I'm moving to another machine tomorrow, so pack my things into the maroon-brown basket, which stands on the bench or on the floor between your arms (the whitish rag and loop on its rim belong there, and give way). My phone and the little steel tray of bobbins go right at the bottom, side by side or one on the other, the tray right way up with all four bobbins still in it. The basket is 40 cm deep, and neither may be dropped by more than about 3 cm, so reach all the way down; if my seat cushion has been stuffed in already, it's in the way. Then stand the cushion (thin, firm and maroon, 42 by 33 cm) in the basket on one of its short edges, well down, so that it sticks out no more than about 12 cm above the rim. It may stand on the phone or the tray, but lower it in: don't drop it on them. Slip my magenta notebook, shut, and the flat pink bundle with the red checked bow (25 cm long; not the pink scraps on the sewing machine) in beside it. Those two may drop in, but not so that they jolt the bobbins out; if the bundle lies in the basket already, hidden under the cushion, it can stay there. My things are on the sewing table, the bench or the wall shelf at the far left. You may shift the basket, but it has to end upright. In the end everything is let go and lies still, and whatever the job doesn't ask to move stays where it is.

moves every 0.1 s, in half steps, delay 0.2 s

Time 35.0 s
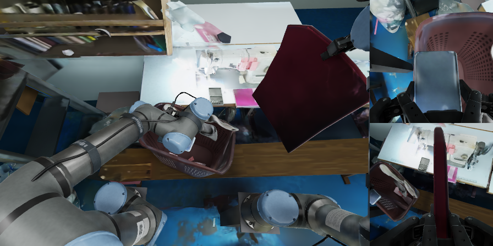C561 R602605368482592534594506534016 L481705345463592507532505595076

L541636546512468500490
L541658541513464499490
L536670530513462499490
L527672514513462499490
L517664501512466500490
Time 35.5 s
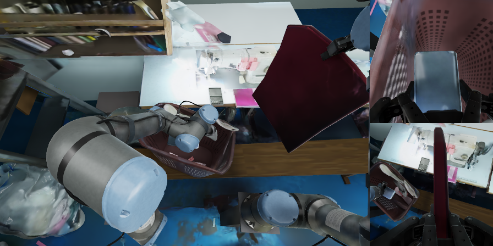C561 R602605368482592534594506534016 L490732355462592507509496599076

L509642492512470500490
L502612487509476499490
L500570488506484499490
L499532494502494499490
L501510497
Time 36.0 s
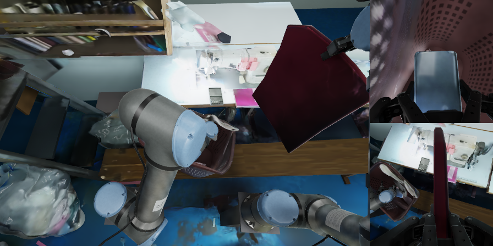C561 R602605368482592534594506534016 L493763355461592506486488598076

hold
hold
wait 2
L505510504
L510518508500498500490
L513524511497496499490
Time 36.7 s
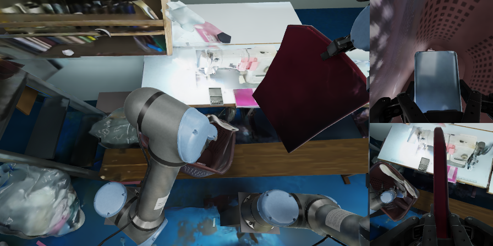C561 R602605368482592534594506534016 L493767355461592506484487598076

L513524511
L513524511497496499490
L513526511499496498490
L513524511
L512526509499496498490
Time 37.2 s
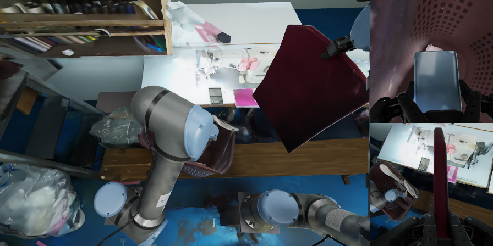C561 R602605368482592534594506534016 L496773357462592503481489598076

L513524511
L513526511497496499490
L511526510
L511526510497498499490
L508526509
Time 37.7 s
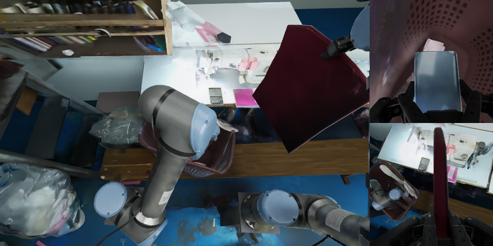C561 R602605368482592534594506534016 L499778359463593502479490597076

L509526511
L503528510
L503526510
L501518506
L501516506500502500490
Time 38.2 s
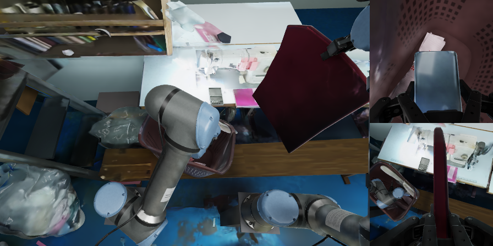C561 R602605368482592534594506534016 L501784361463593501478491597076

L500516507
L500520507
L499512505
L499510505500502500490
L499510505
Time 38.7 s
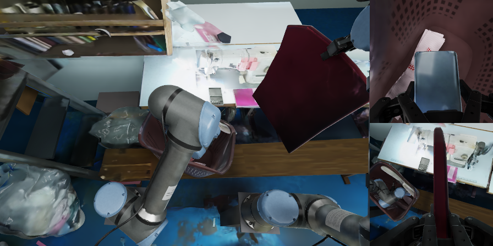C561 R602605368482592534594506534016 L502788363463593501479491597076

L499514505
L498512504500502500490
L498510504
L498508504
L499508503499502503490
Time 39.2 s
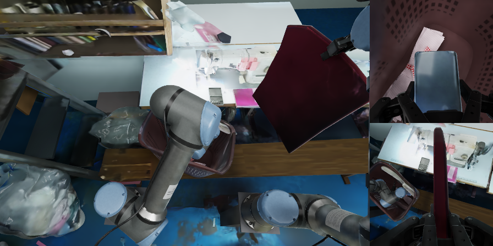C561 R602605368482592534594506534016 L502791364463593501480491598076

L499508503
L499508503
L498508501
L499506503
L498506504
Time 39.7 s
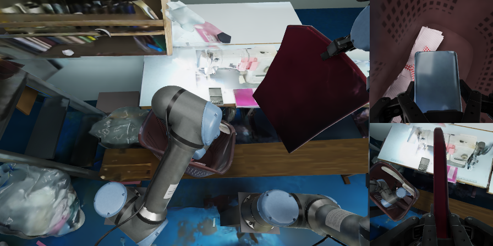C561 R602605368482592534594506534016 L502793364462593502482491598076

L498506504
L498504504
L499504503
L499504503500502500490
L498506501
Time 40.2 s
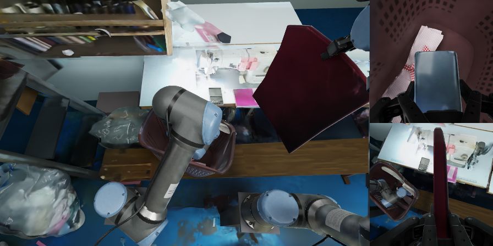C561 R602605368482592534594506534016 L502794365462593502482491598076

L498506501
L498506501
L499506503
L498506504
L497504502
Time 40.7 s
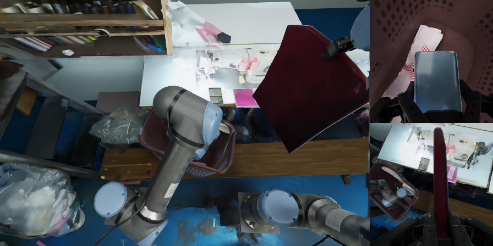C561 R602605368482592534594506534016 L502795365462593502483491598076

hold
hold
hold
hold
L497510506501506502490
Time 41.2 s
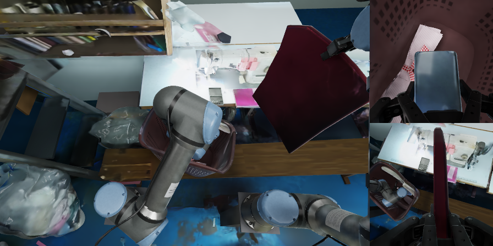C561 R602605368482592534594506534016 L502795365462593502483491598076

L493518511499512503490
L490526515499516503490
L489526516497516502490
L490526518497516502490
L490524518497516502490
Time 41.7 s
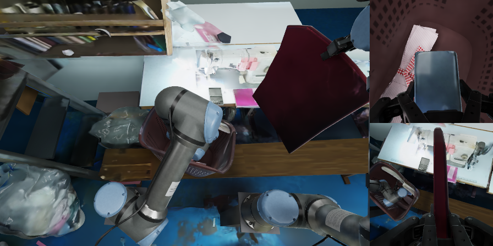C561 R602605368482592534594506534016 L500798367461592504489491599076

L491524517499514503490
L490524515499514503490
L494518510499510503490
L495516508498508501490
L496516509500506500490
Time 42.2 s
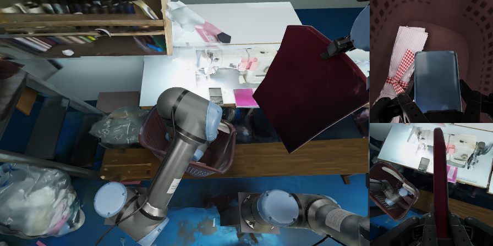C561 R602605368482592534594506534016 L498804371460591507501493600076

L497516506
L499514505500504500490
L499514503
L498514504
L498512501
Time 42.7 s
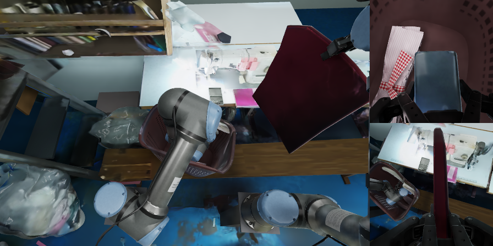C561 R602605368482592534594506534016 L497807372460591509506493600076

L501512502
L501514502
L501510502
L500508500
L500508500
